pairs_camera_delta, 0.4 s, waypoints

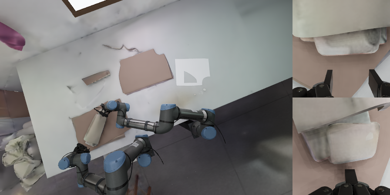R -424 115 1198, -49 18 85, -77 -55 -33, 0. L -580 494 1117, 0 9 100, 89 45 -4, 48. Camera 1238, 0 -8 -100

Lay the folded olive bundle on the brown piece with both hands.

R: position x=+0 y=+1 z=+2 rotation rx=+0.0 ry=+0.0 rz=-0.3 grip=-1 | L: position x=+0 y=+0 z=+6 rotation rx=+0.2 ry=-0.1 rz=-0.1 grip=-1
